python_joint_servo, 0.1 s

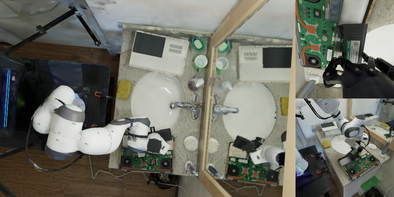R joints -36 20 21 -130 -13 149 -22, 527 -135 35, 2 1 -100, -25 97 0, 74. Camera 475 24 1512, 0 5 -100, 100 8 0
arm.servo_j([-0.635, 0.345, 0.364, -2.263, -0.221, 2.599, -0.377])
arm.gripper.move(0.074)

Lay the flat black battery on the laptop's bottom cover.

arm.servo_j([-0.634, 0.320, 0.367, -2.276, -0.219, 2.598, -0.373])
arm.gripper.move(0.033)
